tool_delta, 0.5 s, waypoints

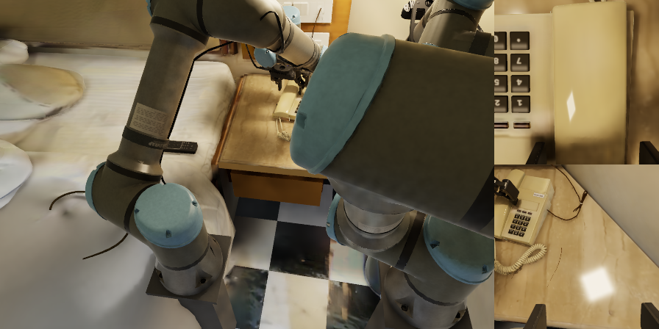R 325 519 724, -4 87 50, 99 9 -9, 76. L 98 789 1066, 3 99 13, -92 -2 39, 75. Camera 1023, -6 74 67, 100 8 0

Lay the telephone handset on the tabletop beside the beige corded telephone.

R500500500500500500501 L501500501500500500438
